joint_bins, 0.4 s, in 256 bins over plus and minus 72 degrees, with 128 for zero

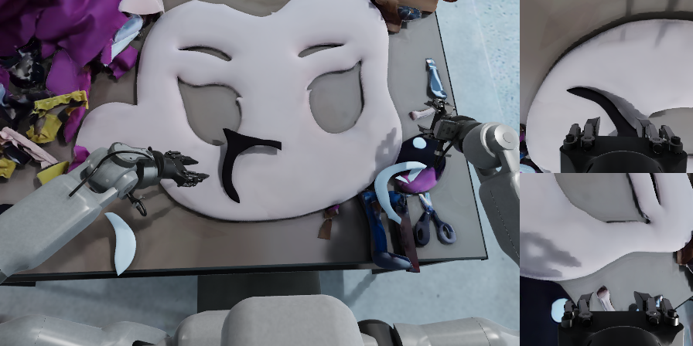R joints 83 8 -112 94 14 -19 -53, 583 -476 109, 61 4 -79, 78 -18 59, 61. L joints 90 36 -55 -117 78 -34 -20, 441 141 116, 24 -49 -83, 80 59 -12, 52. Camera 120 -5 1076, 30 -1 -95, -3 -100 0

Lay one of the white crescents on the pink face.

145 115 124 154 90 150 100 176 83 125 165 108 89 115 167 181
